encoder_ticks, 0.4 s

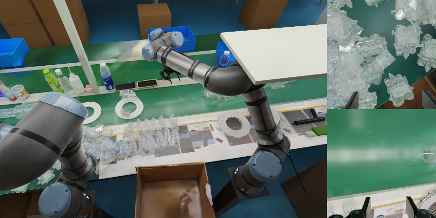R joints -52 -129 -53 -111 83 37, 610 -161 205, -24 -34 -91, 9 -94 33, 52. L joints -24 -76 -135 -56 99 104, 227 707 128, -12 10 -99, -62 -79 -1, 87. Camera -221 47 960, 63 -10 -77, -16 -99 0
1459,575,1447,780,2996,2466,52,1774,1183,513,1408,3169,3230,87

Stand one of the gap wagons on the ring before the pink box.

1459,575,1447,780,2996,2466,52,1774,1222,418,1520,3239,2918,88
